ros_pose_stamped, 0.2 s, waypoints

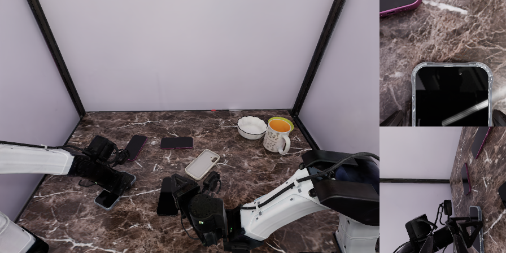R 189 37 156, 87 48 -11, -6 -12 -99, 23. L 277 263 19, 36 -18 -92, -45 -89 0, 92. Camera -174 -5 666, 77 0 -64, -1 -100 -1
right_pose: {position: {x: 0.1885, y: 0.0374, z: 0.1562}, orientation: {x: -0.653, y: 0.355, z: -0.363, w: 0.561}}
right_gripper: {position: 0.0228}
left_pose: {position: {x: 0.2772, y: 0.2634, z: 0.0189}, orientation: {x: 0.953, y: -0.226, z: 0.197, w: 0.046}}
left_gripper: {position: 0.0924}

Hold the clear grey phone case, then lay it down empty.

right_gripper: {position: 0.0218}
left_pose: {position: {x: 0.2821, y: 0.2577, z: 0.0145}, orientation: {x: 0.949, y: -0.233, z: 0.205, w: 0.048}}
left_gripper: {position: 0.0938}
